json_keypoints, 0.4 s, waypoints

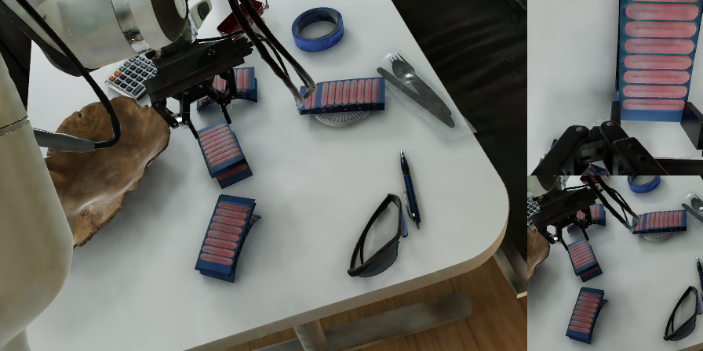R 551 165 38, -14 -6 -99, -53 85 2, 56. Camera -17 -219 717, 54 31 -78, 18 -95 -25
{"arm": {"points": [567.6, 172.1, 156.2, 571.3, 132.4, 36.9, 531.2, 197.1, 38.3]}}

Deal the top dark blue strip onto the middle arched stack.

{"arm": {"points": [572.8, 175.1, 150.6, 579.6, 127.5, 32.2, 534.9, 202.8, 31.8]}}
